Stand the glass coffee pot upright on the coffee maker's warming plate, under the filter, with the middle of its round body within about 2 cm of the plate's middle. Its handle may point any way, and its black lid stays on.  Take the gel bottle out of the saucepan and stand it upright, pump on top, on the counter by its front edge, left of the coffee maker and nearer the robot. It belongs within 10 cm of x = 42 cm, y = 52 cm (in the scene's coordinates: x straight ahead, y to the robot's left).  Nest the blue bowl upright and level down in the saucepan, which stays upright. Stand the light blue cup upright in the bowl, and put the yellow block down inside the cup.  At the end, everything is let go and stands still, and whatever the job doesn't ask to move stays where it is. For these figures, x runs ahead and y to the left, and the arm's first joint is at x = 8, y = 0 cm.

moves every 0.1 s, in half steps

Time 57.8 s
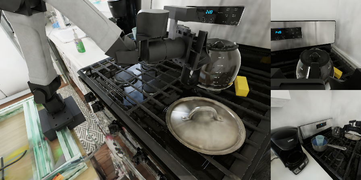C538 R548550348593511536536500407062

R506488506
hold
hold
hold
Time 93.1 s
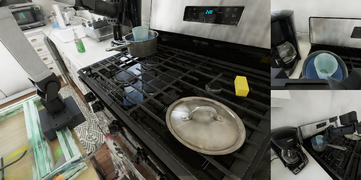C538 R486538429561538570575501434056

R590476397496506500500
R595474401500508498500
R601468404502510494500
R603472406502512494500
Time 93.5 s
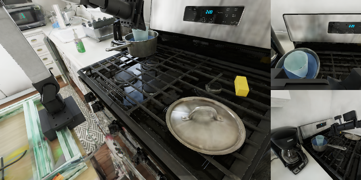C538 R504538410567541561567502426056

R605486408500512496500
R605504406496514498500
R603510404496512500500
R601508402496510498500
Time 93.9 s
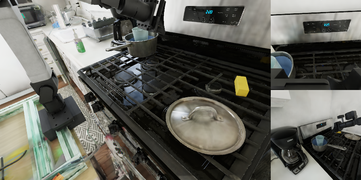C538 R522541391574543552557502418056

R599506400498506496500
R595510401498502496500
R591514401
R587518401498492496500
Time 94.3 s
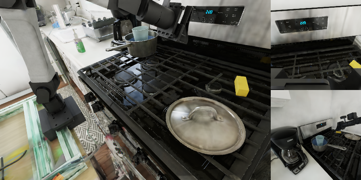C538 R539545371577544546551503414056

R579520402498488496500
R575524402498484494500
R571526402498480494500
R567528403497476492500
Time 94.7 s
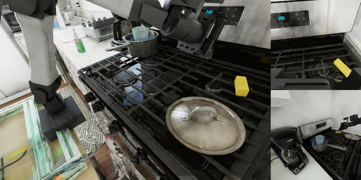C538 R552552351575545548553504415056

R567528403499474492500
R565528405499474490500
R565526409499474488500
R563524411497474488500
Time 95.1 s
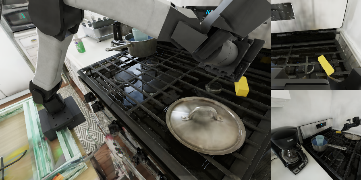C538 R563560333570546555559506419056

R555518428497476488500
R548510440497480486500
R532500468497484486500
R521494488497488488500
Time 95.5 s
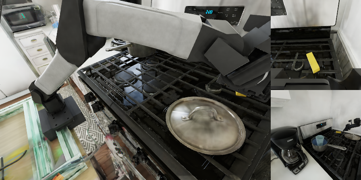C538 R569564322568544559564505423056

R512492501497490490500
R508492503497492492500
R504498504498496496500
R504502502
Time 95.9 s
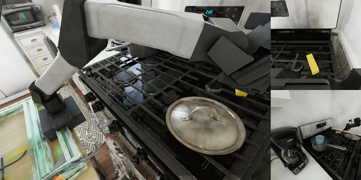C538 R570562322567542561566503425056

R504502502
R504502502
R502502502
hold
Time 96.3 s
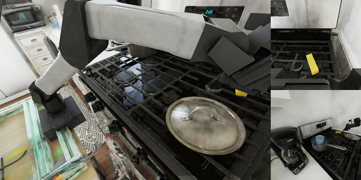C538 R570562322567542561566502425056

hold
hold
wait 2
R509520515500496500500
R518540527
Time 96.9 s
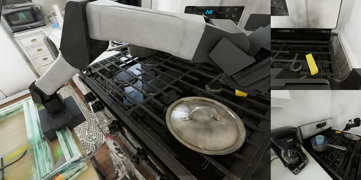C538 R571563322567542561567501425056

R523554532500494500500
R523558542500494502500
R523546544
R527530540
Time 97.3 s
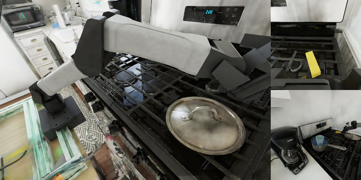C538 R574574327564543564569502428056

R526514530
R526508522
R519506515
R515506511
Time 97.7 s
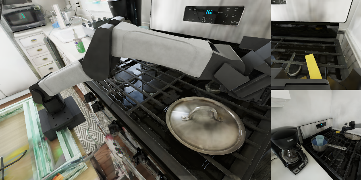C538 R577576330564542564570501429056

R511504509
R509502507
R507500508
R507498508
